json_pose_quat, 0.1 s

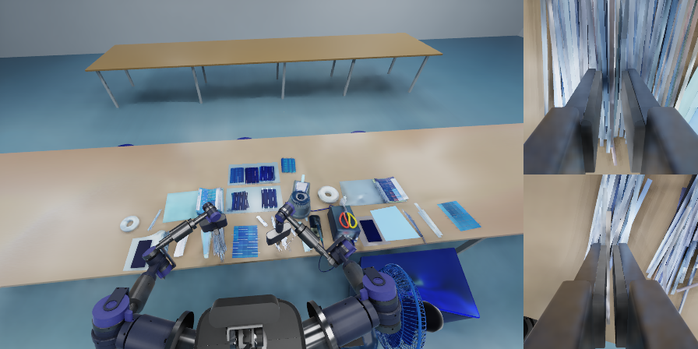R 467 -164 33, 0 0 -100, 43 -90 0, 3. L 573 224 25, 0 -1 -100, -26 96 -1, 11. Camera -109 -42 1320, 67 -3 -74, -7 -100 -2
{"right": {"position": [0.467, -0.164, 0.033], "rotation": [0.001, 0.976, 0.220, -0.002], "gripper": 0.003}, "left": {"position": [0.573, 0.224, 0.025], "rotation": [0.000, -0.133, 0.991, -0.003], "gripper": 0.011}}

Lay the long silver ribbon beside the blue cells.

{"right": {"rotation": [0.001, 0.976, 0.220, -0.003], "gripper": 0.000}, "left": {"position": [0.573, 0.225, 0.025], "gripper": 0.008}}
